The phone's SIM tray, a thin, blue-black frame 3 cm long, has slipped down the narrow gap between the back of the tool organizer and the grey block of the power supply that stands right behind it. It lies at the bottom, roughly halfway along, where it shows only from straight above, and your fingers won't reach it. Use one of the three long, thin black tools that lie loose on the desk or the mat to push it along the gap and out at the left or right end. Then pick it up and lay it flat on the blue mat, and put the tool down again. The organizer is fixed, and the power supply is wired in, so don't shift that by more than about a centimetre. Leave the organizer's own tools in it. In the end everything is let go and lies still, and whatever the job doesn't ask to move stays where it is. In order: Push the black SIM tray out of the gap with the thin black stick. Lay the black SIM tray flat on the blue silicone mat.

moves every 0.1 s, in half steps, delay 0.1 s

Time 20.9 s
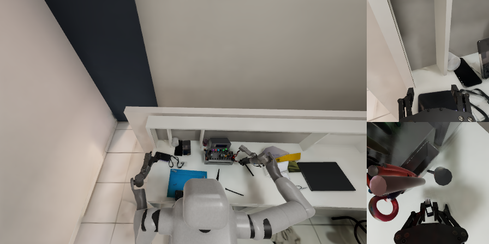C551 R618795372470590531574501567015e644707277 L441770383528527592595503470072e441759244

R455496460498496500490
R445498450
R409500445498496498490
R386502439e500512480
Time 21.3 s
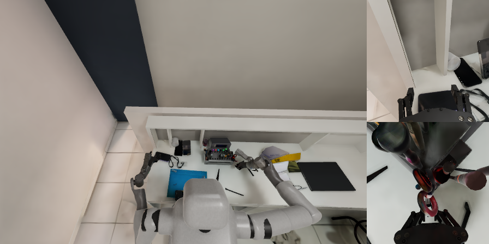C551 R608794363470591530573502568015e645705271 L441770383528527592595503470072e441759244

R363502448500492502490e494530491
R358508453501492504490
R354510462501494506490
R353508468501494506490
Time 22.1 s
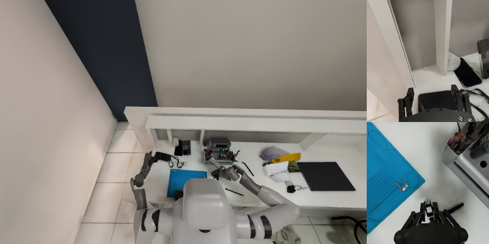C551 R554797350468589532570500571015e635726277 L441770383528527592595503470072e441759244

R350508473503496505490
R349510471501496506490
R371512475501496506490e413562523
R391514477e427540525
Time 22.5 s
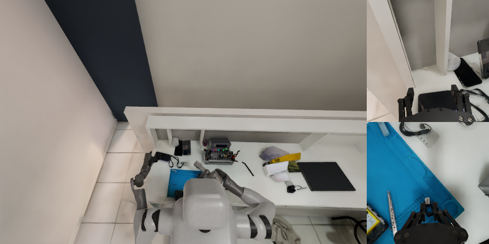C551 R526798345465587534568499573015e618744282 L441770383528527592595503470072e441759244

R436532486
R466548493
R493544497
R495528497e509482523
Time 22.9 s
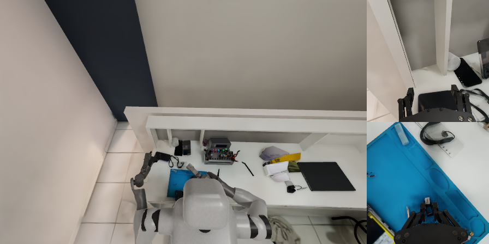C551 R514805343464587534568500573015e610748285 L441770383528527592595503470072e441759244

R496512501502500500514e512478528
R505506505502498498512
R502504502500498500509
R502504500
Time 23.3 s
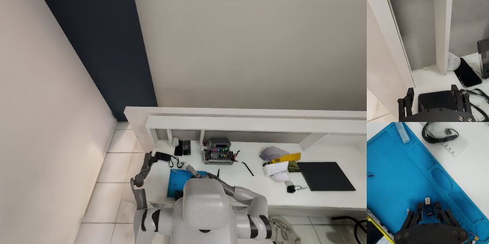C551 R513807343463587534567500574025e611746289 L441770383528527592595503470072e441759244

R502504500
R502504500
R502504500
R502504500
R502504498
R502504498
R502504500
R502504500
R502504498
R502504498
R502504498
R502484498
R504466497
R503424495
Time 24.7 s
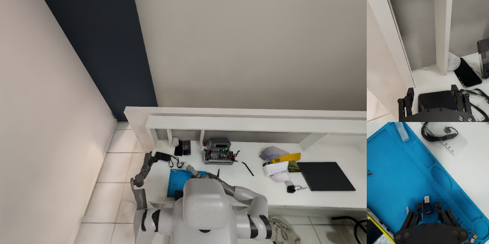C551 R514806343464587533567500574025e612745289 L441770383528527592595503470072e441759244

R509396492e512486508
R505408495e516478517
R505432503
R501464504
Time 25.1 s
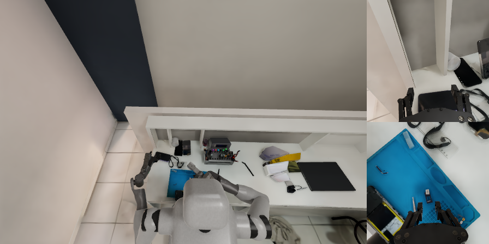C551 R516790340464587533568500574025e614743290 L441770383528527592595503470072e441759244

R497484505e504492507
R498494502
R498494500
R496494501
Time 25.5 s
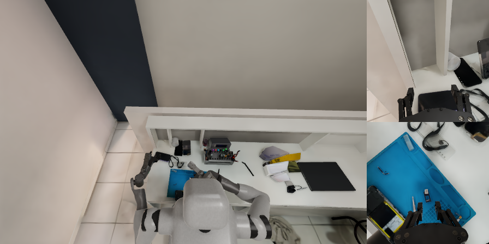C551 R517788341464587533568500574025e614742291 L441770383528527592595503470072e441759244

R496494501
R496494501
R498496500
hold
hold
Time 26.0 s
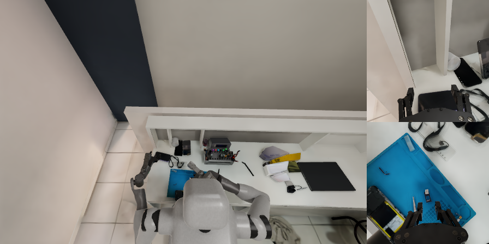C551 R516787341463587533567500574025e614742291 L441770383528527592595503470072e441759244

hold
hold
hold
hold
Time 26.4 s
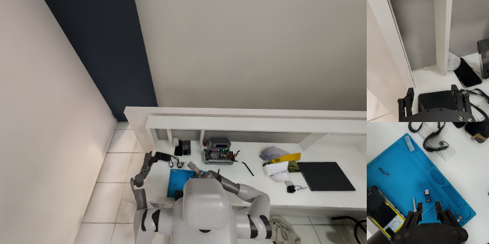C551 R516787341463587533567500574025e614742291 L441770383528527592595503470072e441759244

hold
hold
hold
hold
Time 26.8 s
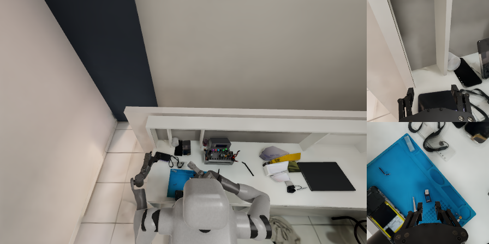C551 R516787341463587533567500574025e614742291 L441770383528527592595503470072e441759244

hold
hold
hold
hold
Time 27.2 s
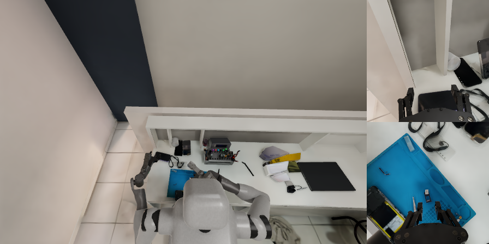C551 R516787341463587533567500574025e615742291 L441770383528527592595503470072e441759244

done
